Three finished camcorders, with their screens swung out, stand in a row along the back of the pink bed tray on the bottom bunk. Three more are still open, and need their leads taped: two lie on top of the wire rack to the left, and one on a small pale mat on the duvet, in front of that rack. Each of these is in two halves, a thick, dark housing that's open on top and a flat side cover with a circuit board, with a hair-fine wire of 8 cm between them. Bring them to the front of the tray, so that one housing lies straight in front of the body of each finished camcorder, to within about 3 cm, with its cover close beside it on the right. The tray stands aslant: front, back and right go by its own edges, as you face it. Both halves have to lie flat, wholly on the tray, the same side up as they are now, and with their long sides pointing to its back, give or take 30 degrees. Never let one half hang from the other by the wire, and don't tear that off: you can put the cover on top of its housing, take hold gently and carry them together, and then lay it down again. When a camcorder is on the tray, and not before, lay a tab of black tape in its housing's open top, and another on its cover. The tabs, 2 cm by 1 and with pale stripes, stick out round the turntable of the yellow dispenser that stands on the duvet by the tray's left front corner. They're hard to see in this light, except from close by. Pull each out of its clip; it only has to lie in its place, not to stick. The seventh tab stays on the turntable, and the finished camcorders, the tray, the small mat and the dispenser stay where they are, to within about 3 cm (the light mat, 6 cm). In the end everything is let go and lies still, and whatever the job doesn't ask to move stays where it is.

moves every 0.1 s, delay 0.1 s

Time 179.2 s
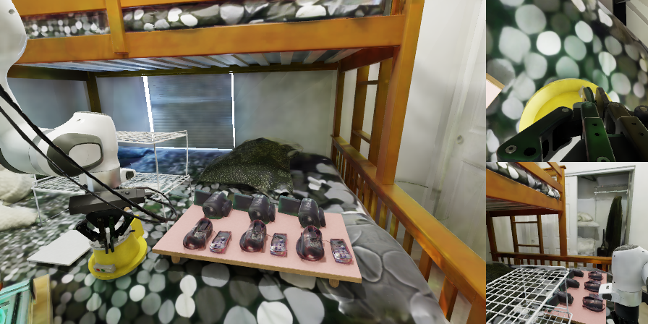C517 R411602390496600494412493453008e393448322

R504493491
R504493491
R503493493
R501494496
R499497497
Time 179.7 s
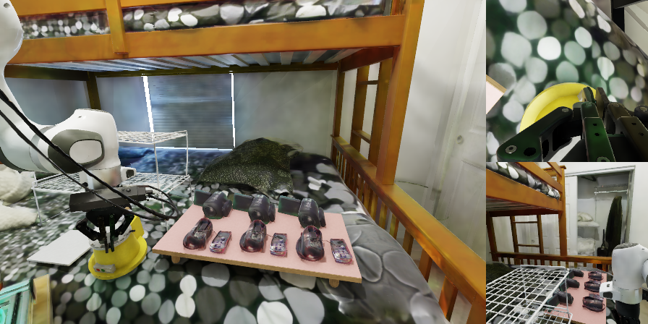C517 R413601388496600492412493452008e393448320

R498499498
R497501498
R498502499
R499502500
hold
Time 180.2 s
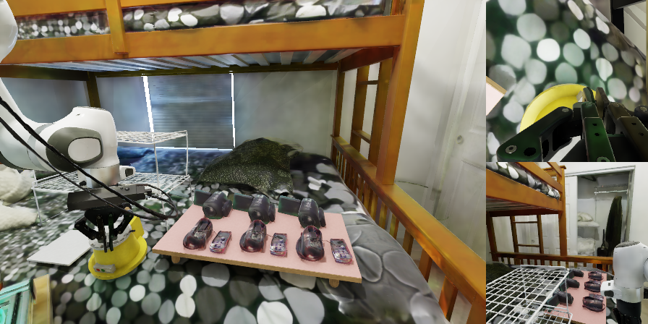C517 R412600387496600492412493453008e393447318

R499501502
R499501502
hold
hold
hold
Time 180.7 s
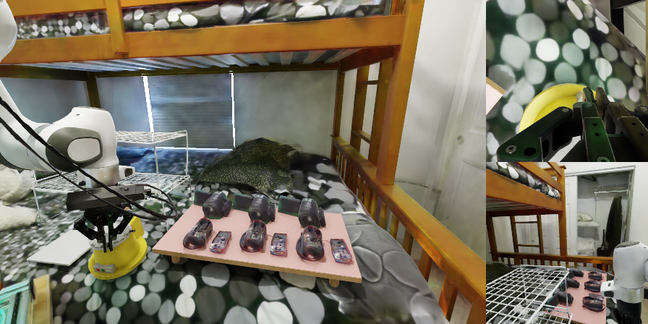C517 R412600387496600492412493453008e392447317

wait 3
R506487502501502500493
R511473503501505500493
R524459508501508499493
R535448511502510499493
R550456516502511499493
R561469519502511499493
R572485520501512499493
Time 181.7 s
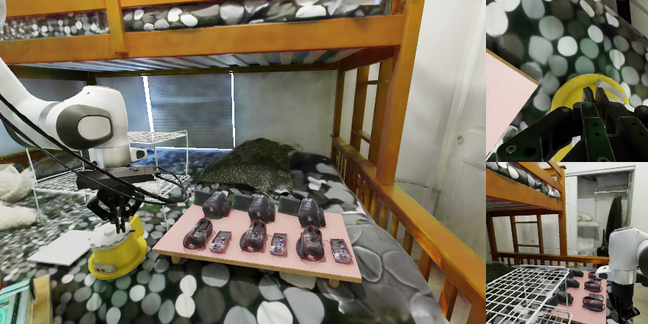C517 R427586394498600498406497466008e393448313

R580496522500512499493
R586503523499511499493
R589506526499511499493
R581511527499510500493
R573516526500510500493
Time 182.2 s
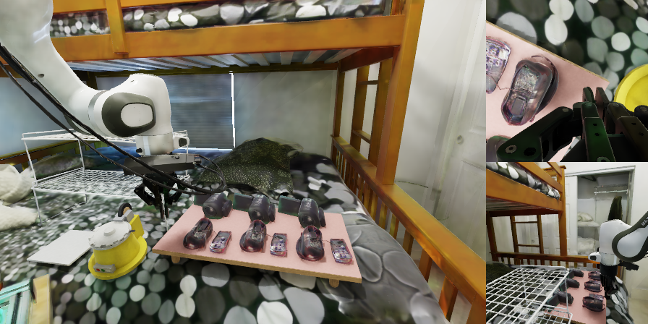C517 R455584401500600500402500483008e398449324

R555526521500506500493
R542534516
R527537511
R518537507
R512530504
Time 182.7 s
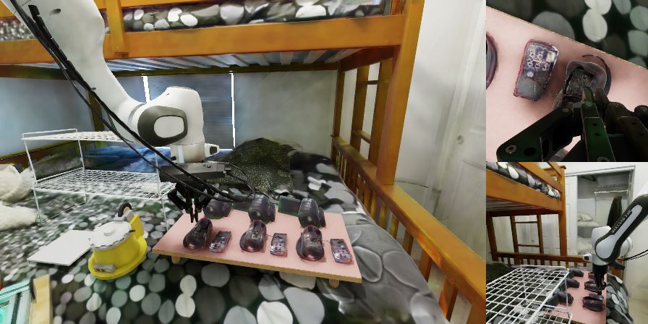C517 R466593405500600499401500488008e403452339

R508524503
R506515504
R505508504
R505503505
R505501504
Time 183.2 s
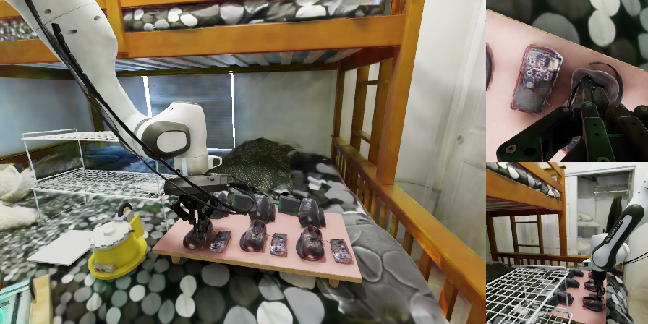C517 R467599405501600498401500488008e405455345

R505501504502499501515
R504501504502499501515
R504501503501499500514
R503502502500499500506
R502502501
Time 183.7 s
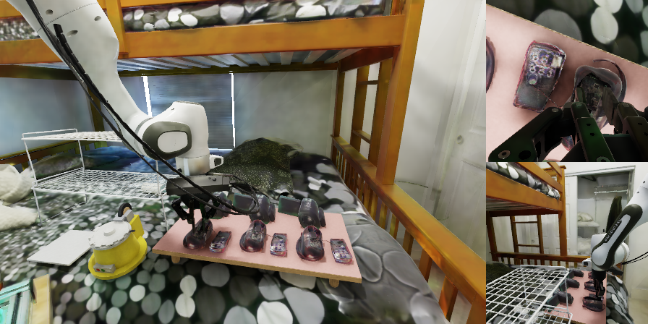C517 R468599406500600499401500487022e406455346

hold
hold
hold
hold
hold
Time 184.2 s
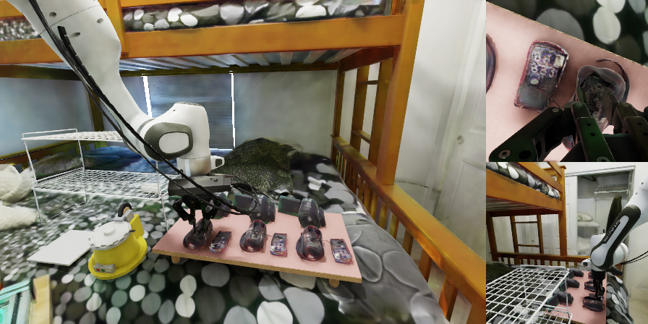C517 R468599406500600499401500486022e405455345

R498485498
R497471497
R491459496501495500500
R484451494500491500500
R469456492501477498500
R455466491501465497500
R441479490501455496500
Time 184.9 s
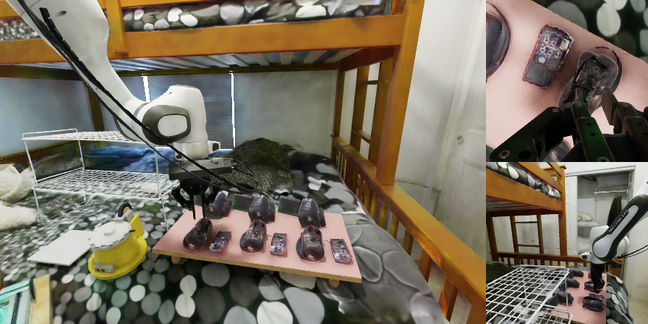C517 R466587408503600502405504468022e402451337

R434488490502451496500
R434494491503449495512
R436498492504448495512
R438501492504447495510
R439504493505447495500
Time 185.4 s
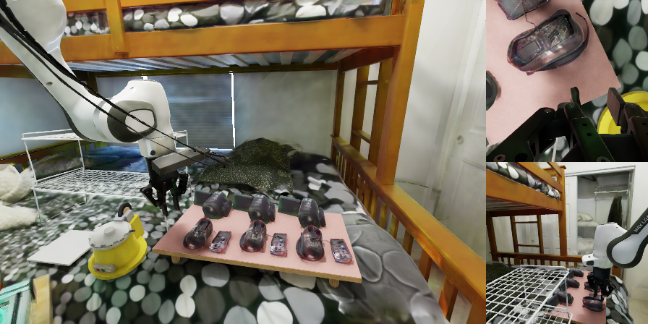C517 R442586409506600507449509415034e397448324

R440507494505447494500
R440510494505447494500
R445512494504451495500
R450513493504455496500
R466508493503470498500
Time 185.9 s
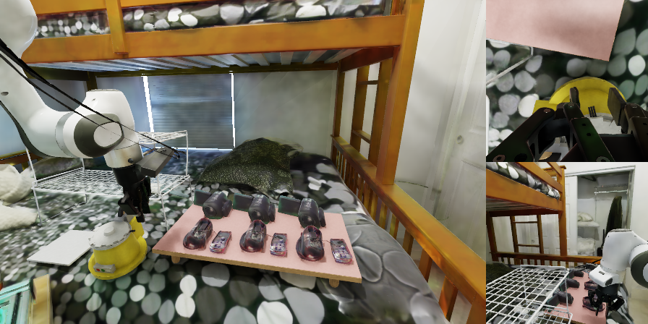C517 R423591409505599515508515401034e396448320

R480503493503483499500
R491499494502492500500
R495497495502496500500
R495497495501497500500
R494497495
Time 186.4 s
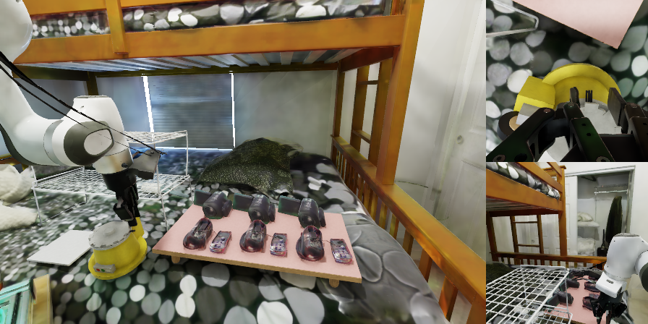C517 R421592408505599516518515403034e396448320

R494497495
R495497496
R497498498
hold
hold
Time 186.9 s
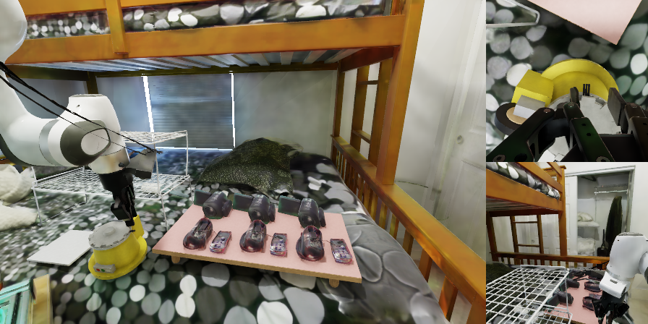C517 R419591407504598518520517404034e397448317

hold
hold
hold
hold
hold
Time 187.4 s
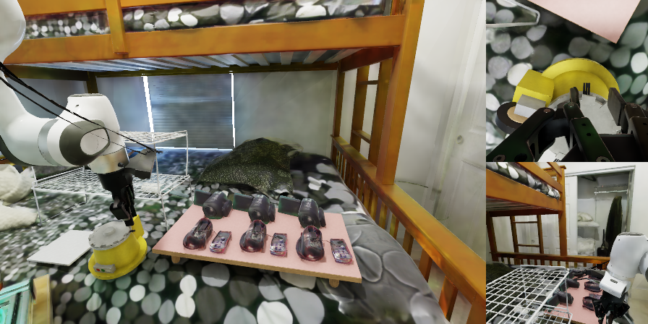C517 R419591407504598518519517403034e397448317

R501502500
R501502500
R501502500
R503511503500501500492
R505520506500502500492
R505525508500502500494
R504526509
R503525509
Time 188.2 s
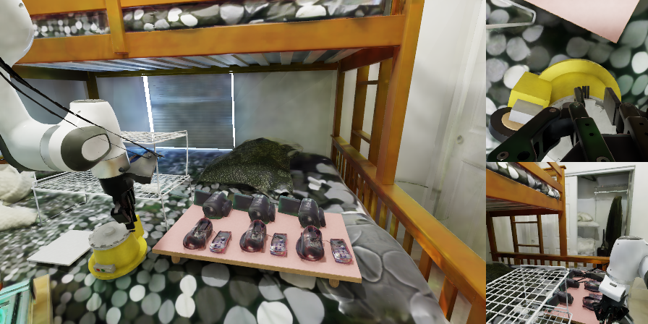C517 R419597407503599517517516403026e397448324

R504522508
R505515506
R506509505
R505505503
R503504501
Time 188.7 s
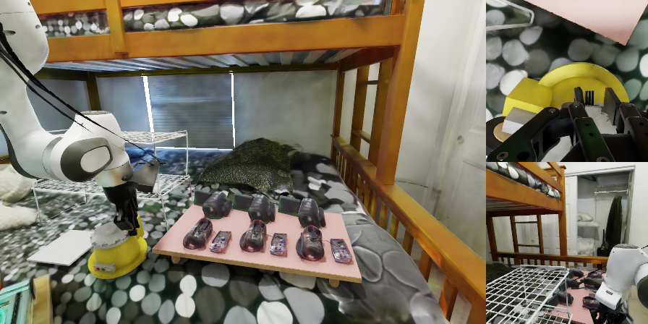C517 R419601409504599517516516403026e396449332

R502503500
R502503500
R501503500500499499474
R501502499500500500474
R501501500501500500476
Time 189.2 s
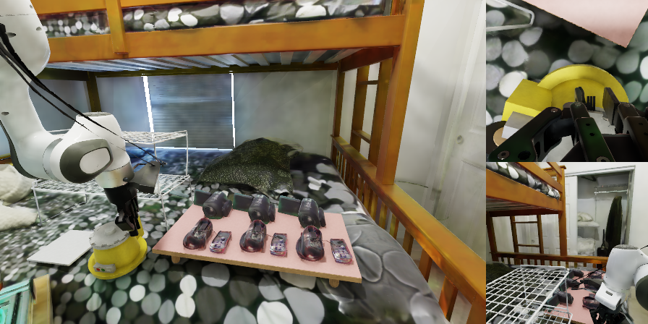C517 R420602409504599516517515403014e396449333

R501498502501500500486
R506497503501500500492
R510497503501500500492
R513494503501500500492
R513492503
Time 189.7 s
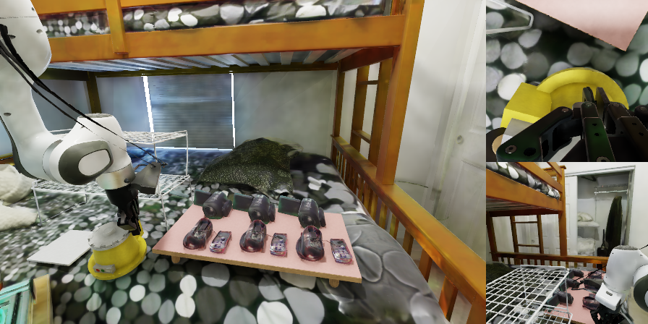C517 R422602409504598517517516403008e396450334

R510484503
R507477502
R504478500
R501481498
R498486498
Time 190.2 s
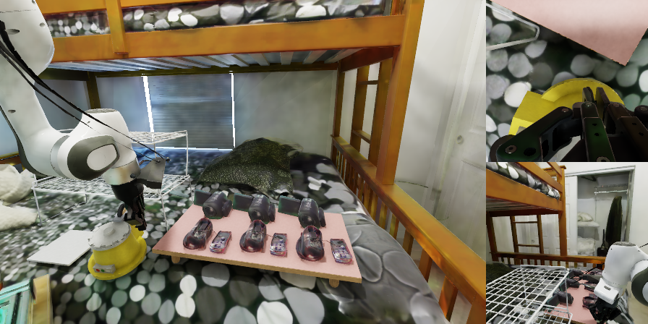C517 R425598411505598519519518403008e397449331

R497490497
R497493496498502501492
R498494497
R499495498
R500497499
